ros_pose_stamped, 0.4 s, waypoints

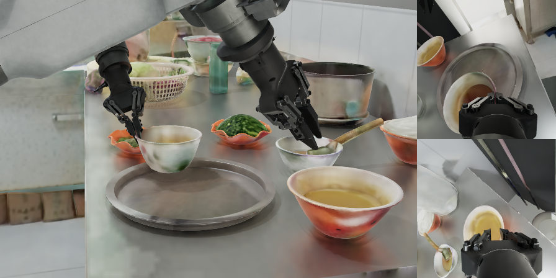R 593 -357 193, 61 12 -79, -53 -67 -51, 23. L 376 16 85, 21 -64 -74, -93 9 -35, 5. Camera 287 -1006 413, 21 93 -30, 97 -22 1
right_pose: {position: {x: 0.5930, y: -0.3570, z: 0.1934}, orientation: {x: -0.874, y: 0.360, z: -0.271, w: 0.183}}
right_gripper: {position: 0.0226}
left_pose: {position: {x: 0.3764, y: 0.0162, z: 0.0849}, orientation: {x: 0.582, y: -0.728, z: 0.339, w: 0.127}}
left_gripper: {position: 0.0047}

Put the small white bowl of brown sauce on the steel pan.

right_pose: {position: {x: 0.5927, y: -0.3573, z: 0.1930}, orientation: {x: -0.877, y: 0.355, z: -0.269, w: 0.181}}
right_gripper: {position: 0.0238}
left_pose: {position: {x: 0.3783, y: 0.0143, z: 0.0738}, orientation: {x: 0.582, y: -0.728, z: 0.339, w: 0.126}}
left_gripper: {position: 0.0000}
